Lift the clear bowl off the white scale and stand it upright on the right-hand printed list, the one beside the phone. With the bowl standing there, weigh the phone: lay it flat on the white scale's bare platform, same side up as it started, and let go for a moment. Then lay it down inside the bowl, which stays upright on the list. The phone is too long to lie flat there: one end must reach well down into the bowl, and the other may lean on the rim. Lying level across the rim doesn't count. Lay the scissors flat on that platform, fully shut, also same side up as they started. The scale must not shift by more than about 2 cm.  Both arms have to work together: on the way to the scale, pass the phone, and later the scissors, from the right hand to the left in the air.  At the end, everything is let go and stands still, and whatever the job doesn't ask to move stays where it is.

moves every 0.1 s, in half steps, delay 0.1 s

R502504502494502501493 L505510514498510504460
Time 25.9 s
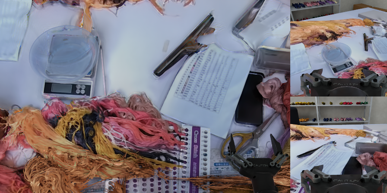C567 R575710316499531595600500501102e574681154 L413666308543556571586499449101e394629166

R504508504488502499493 L512522525499520510460
R505506510484502499494e540510522 L515534537497530514460e440458572
R505508510482504500500e549514532 L516540541498534516472e436454586
R503508512480504500500 L514542547498536518484
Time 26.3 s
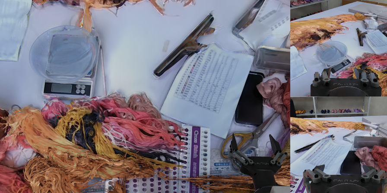C567 R576713316502541591600500498095e577683157 L417671313549560563576505435057e387625176

R503510512478504502500 L516542547500536518492
R507508513478504502500e562520557 L516542547502536518500
R507508513476504502500e672478580 L516544547502536518500
R507510513476502498500 L515544549502534518500
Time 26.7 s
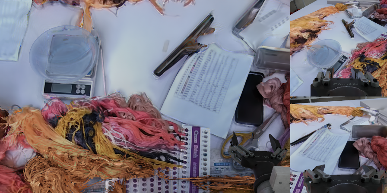C567 R577717317504556582600502494095e588685167 L421679323556567549554515417045e377620196

R507514511476500496500e671446613 L517542549504534518500
R507514513476502498500e627450611 L516544547506534518500
R509514515476502498500 L516544547507534515500
R509510515478502498500 L514544547507534515500
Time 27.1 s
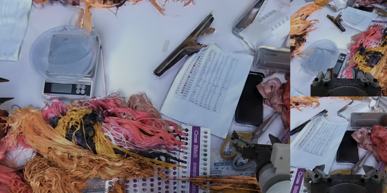C567 R578720318505571570600502491095e619676187 L425687333558572537529524407045e372618215

R511512513478504500500e552464588 L512542545507532515500
R509506511488502499500e542466560 L507528529505520510500
R511502513492502499500 L504524524505516506500
R504510504488502501500 L504524524505518508500
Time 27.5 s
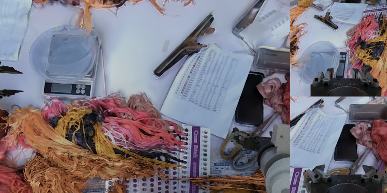C567 R580722320506580560599501489095e629670202 L428694340558575530508531405045e372617231

R505506508490502501500e516484541 L508524525505516508500
R505506508492502499500e522476538 L506520520505512506500
R509502507 L501514510502506504500
R504502504496500500500 L501510510502506502500
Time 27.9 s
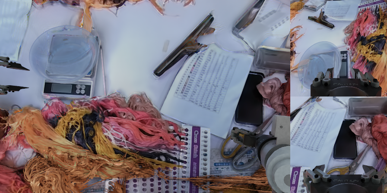C567 R580724321506584554599500488095e631668208 L430697344558577527497534406045e373617238

R504502502494502501500e518474522 L501510510502508502500
R506502503e523466528 L503512510502508504500
R507500505498500498500 L501510508502506504500
L503510508
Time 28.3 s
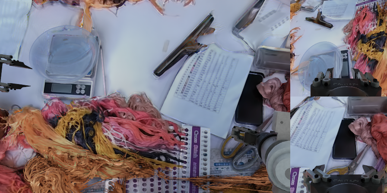C567 R581724321506585552599500487095e634664212 L431699346558577525492536407045e373617241

R502502502496500500500e516474521 L501510506502504502500
R502504502e521466526 L501510506502506502500
R507500505 L501508506
L500506504
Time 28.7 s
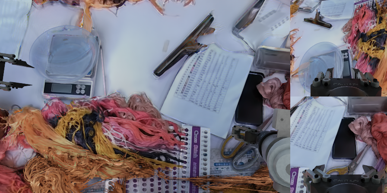C567 R581725322506586551599500487095e636660215 L431700348558578524489538408045e374617243

Re505488510
Re505488510
hold
hold
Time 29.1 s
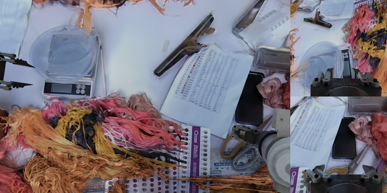C567 R581725321506586550599500487095e637658216 L431701348558578524488538408045e374617244

hold
hold
hold
hold
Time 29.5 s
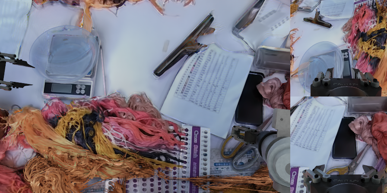C567 R581725321506586550599500487095e637658216 L431701348558578524488537408045e374617244

hold
R503512512 L510512503
R506522526 L521526506
R510536537e497498532 L533540507
R510542543e498494540 L537546509
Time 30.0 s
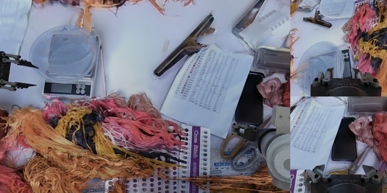C567 R581728325506586550599501487095e636659218 L434704349558578525488538408045e375617247

R516538545 L537546509
R510532539 L531540507
R506520524 L516524504
R504514518e505482528 L513520505
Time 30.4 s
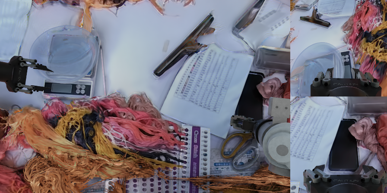C567 R584735333506586550599501487095e635659224 L441712351558578524488538408045e376618252

R502512518e509474531 L513520507
R508510517 L514520505
R503510512 L509516505
R499506508 L504510504
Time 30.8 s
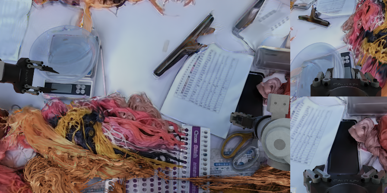C567 R584737336506586550599500487095e636657228 L444716352558578524488538408045e377619255

R499504506e504484518 L502508502
R499504506e508478519 L504508504e505490512
R505504506 L506510503e505490514
R501504506 L506506503
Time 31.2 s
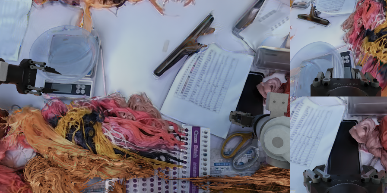C567 R584738337506586550599501487095e636655231 L445718352558578524488537408045e378618257

R501504506 L504504504
R499504506e503486516 L506504503
R498504502e505482516 L504504502
R502500502498500500460 L502500500500500500460
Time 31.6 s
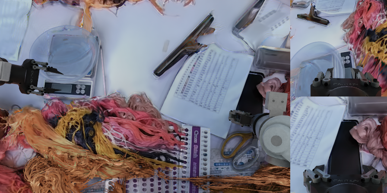C567 R584739338506586550599501487095e637654232 L446719353558578524488538408045e379618258

R500500500498500500460 L500498500500500500460
R500498502500500500460 L502498500500500500465
R500500500500500500460 L502498500500500500485
R500500500500500500460 L500498500500500500491
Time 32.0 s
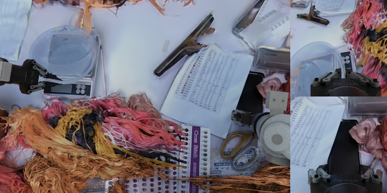C567 R584739338506587549599501487082e637652233 L446720353558578524488538408010e379618259

R500498500500500500460 L500498500500500500491
L500498500500500500491
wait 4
R500492498494500501490 L506482499
R500486496490500501490 L512462499
R497478488488500501490 L530448499
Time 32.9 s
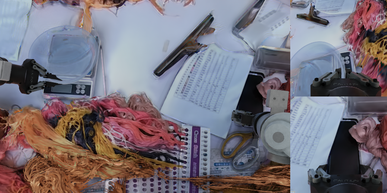C567 R584738337506588547599501487082e637652234 L446718353557578524488537408010e378618258

R498476478488500501490e509470513 L544448498
R494478460490498501490e516462499 L560458492
R497480448494500499490 L567468490
R492486436494500501490 L573482487
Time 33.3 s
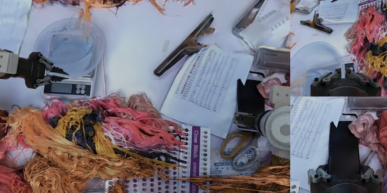C567 R584735330505592539599500487082e639647234 L454709352557578524488537408010e378616257

R490490433 L577488487
R492490432496498500490 L575496485
R490488431494498501490 L575498485
R490468441500500500490e519460468 L575502485
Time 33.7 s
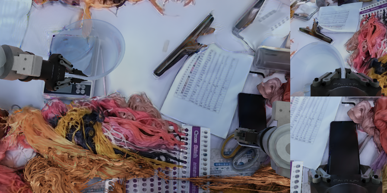C567 R583732317505593536599500487082e642643228 L468707350557578525488538408010e379616260

R493450448506500499490e520454460 L573504483
R495458472508498499490 L549502487
R497454484510496501490 L547500488
R499440484514496501490 L555502489
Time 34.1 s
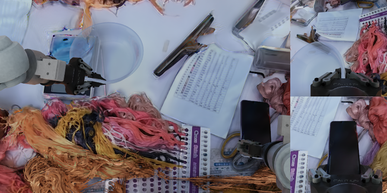C567 R582724309505592539599500488082e645636221 L479708348557578525488538408010e382616265

R499452490510498499490 L551502487
R496470496506492499490 L551502487
R502476502506486499490 L559504488
R505478506504484500490 L577502483
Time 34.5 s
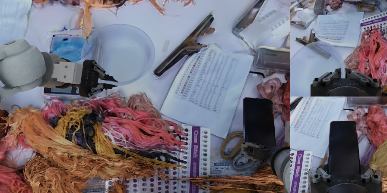C567 R582716307503589545600500492082e647631216 L489708346557578525488538408010e384616269

R505482508502484500490 L575504483
R505484510502484500490 L575504483
R509486509502484500490 L575504481
R507486509502484500490 L575502483
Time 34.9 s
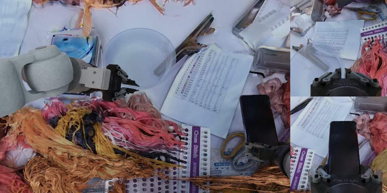C567 R582713308497589546600501505082e647626211 L503709343557578525488538408010e390618277

R509486509502486500490 L573502483
R509486509502484500490 L573502483
R509486509502484500490 L573504483
R509486509502486500490 L575504483
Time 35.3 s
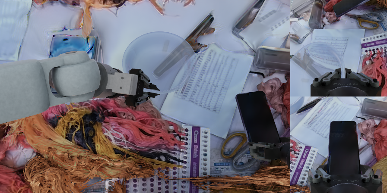C567 R583711309491588546599501517082e648623208 L517709341557578525488538408010e397619285

R507486509502484500490 L573504483
R509486509502484500490 L573504485e552494543
R511486509502484500490 L571508487e556488545
R509484509502484500490 L565516490
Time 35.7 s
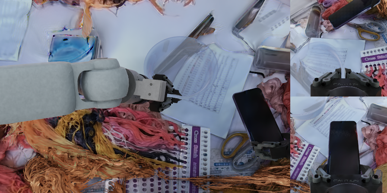C567 R583708310486588546596501529082e648619206 L532710337558578524488537408010e407621294

R509484509500484500490 L563526490
R509482511500484500490 L563530490
R511480513500484498490e499460508 L564532492e568498536
R511478513502482498490e498464504 L554536495e565490532
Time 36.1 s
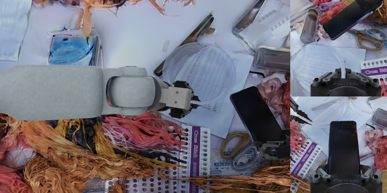C567 R584707310480587544592501539082e648613206 L545715335558578524488537408010e418623301

R513480513502484500490 L540536498
R511488509502490500490 L522526500
R509492507502492500490 L514526499
R502494504500492502490 L508528501e527488512
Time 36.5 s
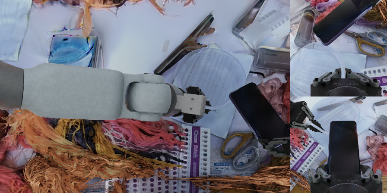C567 R585704312476587543587500549082e648609206 L552720335558578524488538408010e427623305

R505494506500494500490 L506530499e529482511
R505494506502494500490 L504520504
R502496504 L504512502
R502498502500498502490e498484504 L506510499
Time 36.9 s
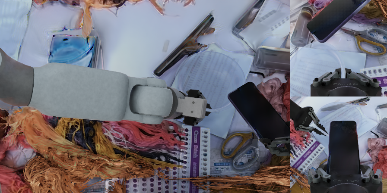C567 R585703312474587542585500553082e648608206 L553725335558578524488538408010e431621307

R502496502500496500490e499476508 L504512498e517490506
R505494506 L504514498e519486506
R500496504500496500490 L504512502
R500498502 L504510502
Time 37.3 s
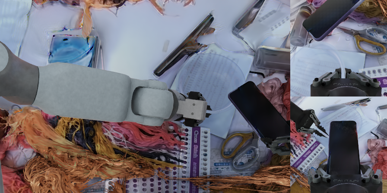C567 R586702313473587541584500555082e647605207 L553727334558578524488537408010e433620307

R502498502500496502490 L504510500
Re495464511 L504510498
Re495462511 L502506500e510494503
R506498501 Le508492503
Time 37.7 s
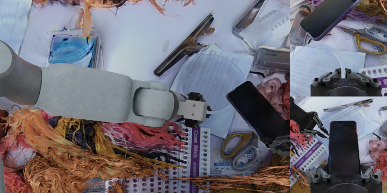C567 R585702313471587541583501556082e647603208 L554729334558578524488537408010e434621308

hold
hold
hold
hold
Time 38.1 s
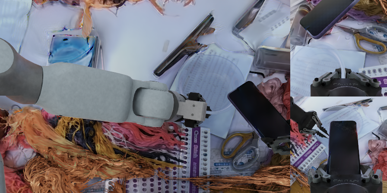C567 R586702313471587541582501557082e647601209 L554729334558578524488537408010e435620308

hold
hold
hold
hold
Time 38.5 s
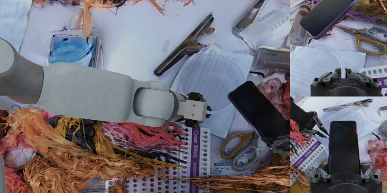C567 R586702313471587541582501557082e647600209 L554729335558578524488538408010e435620308

L500502500500500500531
L500502500500500500531
L500502498500500500526
L500502498500500500508
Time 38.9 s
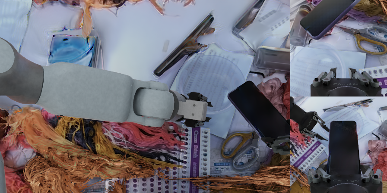C567 R586702313471587541582501557082e647600209 L554729335558578524488538408035e435620308

hold
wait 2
R483502508500494500490 L487482493
R465502513500490500490 L475464488
R455504518500486498490 L457450496496502498500
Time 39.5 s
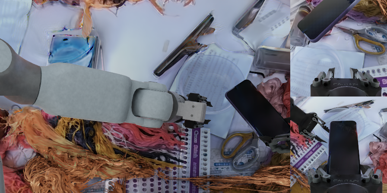C567 R583701314470586540581501559082e646597213 L552727334558578524488538408039e433618307

R452508521498486498490e470432589 L451448496492504499500
R461506518498488498490e469440577 L458456506
R467508515500488496490 L461458510492506499540
R461508516500488498490 L451458515486510497540
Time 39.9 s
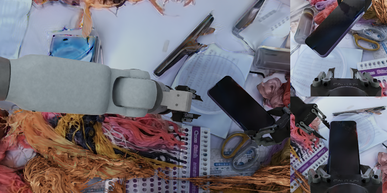C567 R574702318467587537575501566082e641586228 L544718333559579518485533407044e424611304

R457506516498488500490 L443454537488506497540
R459506518498488500490 L443458533488504497533
R458504520500488498490e469478559 L443456533488506499521
R455504518500488498490e467480557 L441456536486506499511
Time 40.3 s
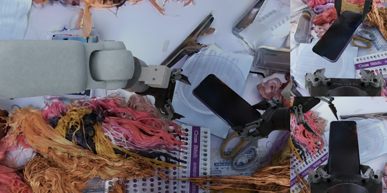C567 R566703322464587533569501572082e636582239 L534710336561579506480523405094e416605299

R454506520500486498490 L443456537486506497500
R452506523498486500490 L439458536486504497500
R457504518498488500490 L451464533490504499500
R454504522500488500490 L451468531490504499500
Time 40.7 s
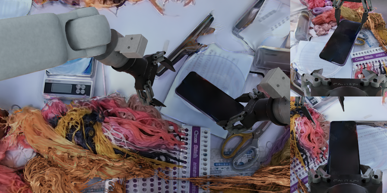C567 R556703326462588529562501578082e629579250 L523702340562578493474512404100e412602296

R442506525500484500490 L446472527488506497500
R432506528500480498490 L437478532490504497500
R435506530500482498490 L435484530490506497500
R435504532500482500490 L444490523490506499500
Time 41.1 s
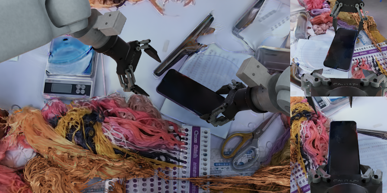C567 R545704330459588524552501585082e622579261 L512696344563576483469504405100e411601295

R440506530500482500490 L454494524492502499500
R464504521500490498490e479514530 L475494514
R469504517500492498490e484516524 L491498509
R467504515500490500490
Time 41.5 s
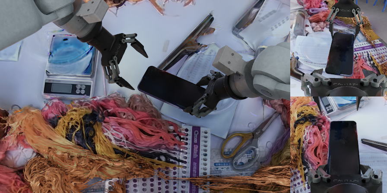C567 R534704335458588520543500590082e614580270 L505696347563574478467500406100e411603295

R465504515500490500490
R475502514500494500490
R485502509
R487502507500496500490
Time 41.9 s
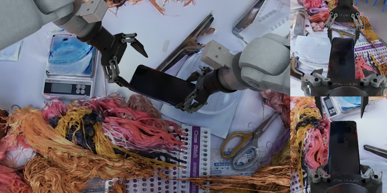C567 R529705338457588517538501592082e610582274 L505696347563574478467500406100e411603295

R486502505
R486502505500496500490
R488502505
R488502505
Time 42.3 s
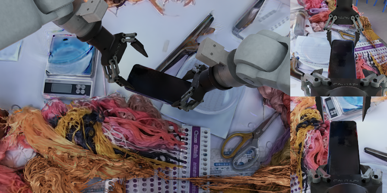C567 R526705339456589516536501593082e608582276 L505695347563574478467500406100e411603295

R490502505500498500490
R490502503
R490502503500496500490
R494502503
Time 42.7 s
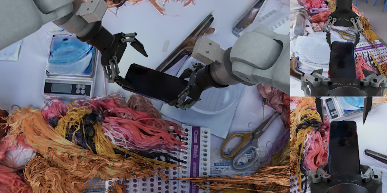C567 R524705340456589516534500594082e607582277 L505695347563574478467500406100e410603295

hold
hold
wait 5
L510514495
L517528490500502498500
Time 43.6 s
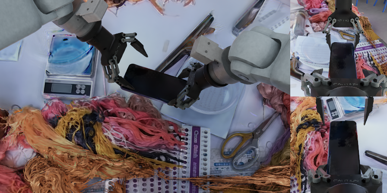C567 R524705340456589515533500594082e606583277 L505695347563574478467500406100e411603295

L523536486
L521532488500502498500
L517524492
L513522491
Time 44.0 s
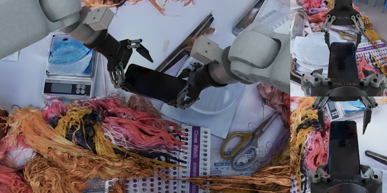C567 R524705340456589515533500594082e606583277 L509701346565573478467501406100e412605297

L511516491
L509512493
L510512495
L509512493
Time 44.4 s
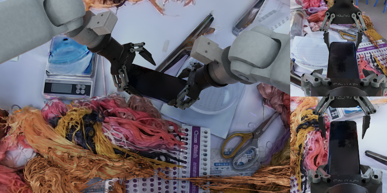C567 R524705340456589515533500594082e606583277 L510703345565573478466501406100e413607298

L507512493
L507512493
L507512493
L506510495
